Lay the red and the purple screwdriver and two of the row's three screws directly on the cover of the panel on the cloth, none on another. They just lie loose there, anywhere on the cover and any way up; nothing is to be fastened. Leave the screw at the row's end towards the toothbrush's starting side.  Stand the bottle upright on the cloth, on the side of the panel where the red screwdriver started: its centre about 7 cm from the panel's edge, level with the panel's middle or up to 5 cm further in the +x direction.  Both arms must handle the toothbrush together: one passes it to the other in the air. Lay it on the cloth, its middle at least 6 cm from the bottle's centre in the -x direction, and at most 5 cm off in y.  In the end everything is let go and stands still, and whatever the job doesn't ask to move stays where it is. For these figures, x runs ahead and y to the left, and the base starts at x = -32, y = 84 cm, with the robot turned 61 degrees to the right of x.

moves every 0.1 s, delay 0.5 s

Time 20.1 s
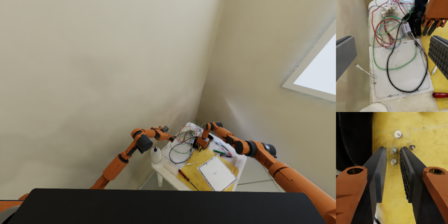C545 R570743371500600500570500428015e583616308 L507672365551571548569500428073e423649271 E500545

hold
hold
Re499495504
Re499493506
hold
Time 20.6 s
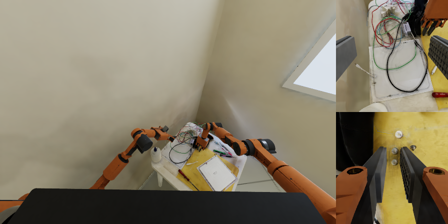C545 R565743375500600500571500429015e578616311 L503671368551571548569500428073e419648274 E500545

hold
hold
hold
hold
hold
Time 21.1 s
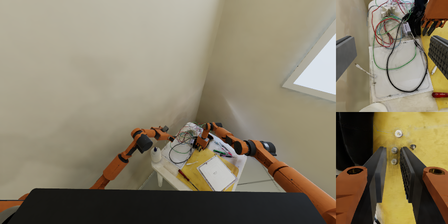C545 R565742375500600501570500429015e579616311 L503671368551571548569500428073e419648274 E500545

hold
R500501501500500500491
R500501500500500500491
hold
hold
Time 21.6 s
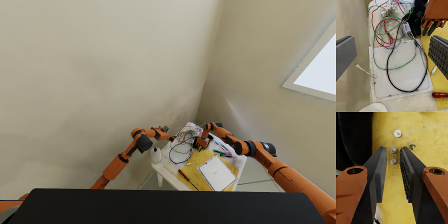C545 R565742374500600500570500429015e579616311 L503671368551571548569500428073e419648274 E500545

hold
hold
R502493499500499500506
R503486497500498500500
R507480493500495500500
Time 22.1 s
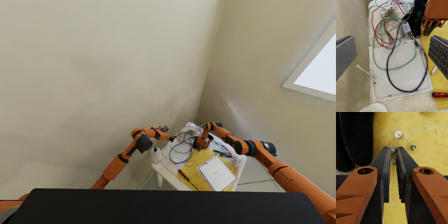C545 R565742375500600501570500429006e579617310 L503671368551571548569500428073e419648274 E500545

R511478490500493500500e497563447 Le501505501
R520485479498494500500e501556454 L500504500e501509502
R514488480499493500500 L501507500
R508493490500497500500 L500503500
R501500497
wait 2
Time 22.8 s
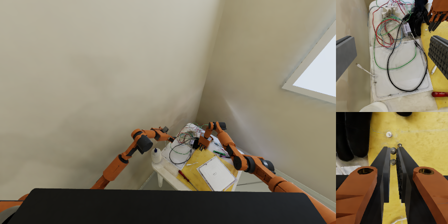C545 R569738370500600500576500435006e578630298 L503673367551571548569500427073e419649273 E500545

hold
R504501498500498500500e502502498
R514503491500494500500e508509490
R525507481500489500500e515516480
R533508473499485500500e520520472
R536507467499482500500e523521468
R535505466500481500500e523520464
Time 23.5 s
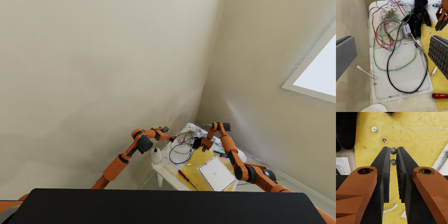C545 R576734365500600501579500438006e583636289 L508673365551571548569500428073e423649271 E500545

R531504466500483499500e521517466
R523502472500486499500e517512473
R514501482500491500500e511507483
R505501493499497500500e504502494
hold
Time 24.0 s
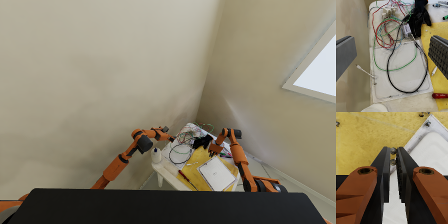C544 R586730361499600500592501460006e588638284 L504667372551571549569500428073e420643276 E500545

hold
hold
hold
R500506500
R500512499
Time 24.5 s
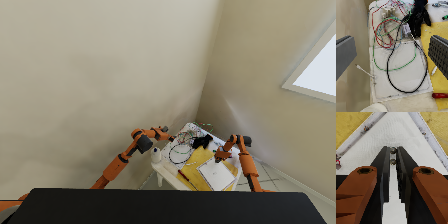C544 R596731349500600500598500481006e595643272 L504667372551571549569500428073e420643276 E500545

R500512500
R500509500
R500508500
R500504500500500500514
R500501500500500500510
R500500501500500500507
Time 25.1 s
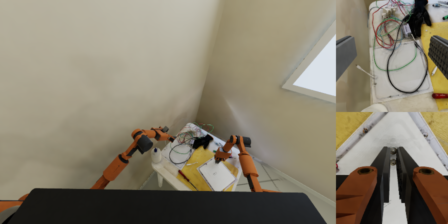C544 R596734349500600500598500481006e595643273 L504667372551571549569500428073e420643276 E500545

hold
hold
hold
R502487502501498500524
R505473503501496500524
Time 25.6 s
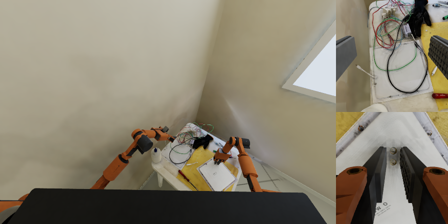C544 R596736349500600499598500481015e595643273 L504667372551571549569500428073e420643276 E500545

R509474505500496500540
R511479507500496501538
R507489505500497501527
R502498501500499500511
hold
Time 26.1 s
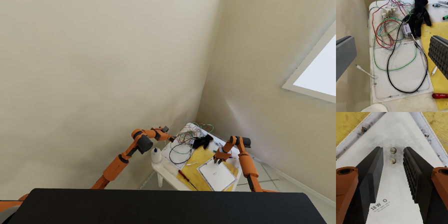C544 R596732349500600500599500483028e596643273 L504667372551571549569500428073e420643276 E500545

hold
hold
hold
R500500501e500500500
R501500502500497500500e501500501
